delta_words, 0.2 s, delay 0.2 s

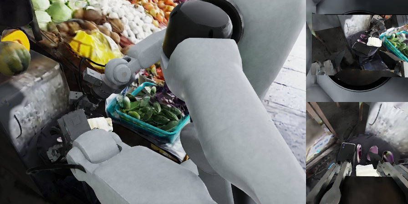R -323 686 660, -68 72 -16, -23 0 97, 41. L -240 548 457, -46 61 64, 82 2 57, 98. Camera 687, 0 66 75, 100 0 0

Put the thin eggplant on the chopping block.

R right 32 up 55 away 1 tipnear 1 ccw 1 tipleft 1 open 57 L right 0 tipaway 0 open 1
